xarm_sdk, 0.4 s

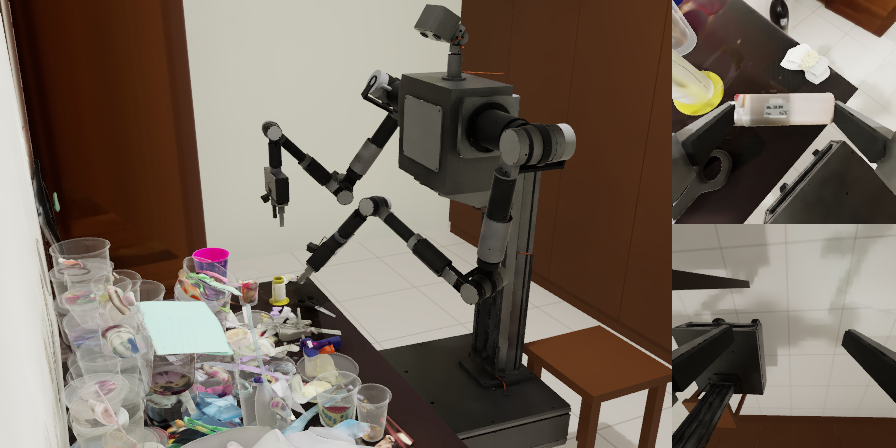R 390 -428 91, -2 0 -100, -2 -100 0, 82. L 410 -55 49, 46 -42 -78, -67 -74 0, 70. Camera 956 1674 864, -32 -88 -34, -94 34 0
right.set_servo_cartesian([389.5, -427.8, 91.3, -179.7, 1.0, -0.9])
right.set_gripper_position(848)
left.set_servo_cartesian([410.1, -54.6, 48.6, 179.9, -38.8, -42.4])
left.set_gripper_position(723)

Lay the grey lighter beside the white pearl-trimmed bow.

right.set_servo_cartesian([387.9, -429.3, 90.3, -179.7, 1.2, -0.9])
left.set_servo_cartesian([417.9, -55.5, 27.4, 180.0, -38.7, -42.4])
left.set_gripper_position(588)
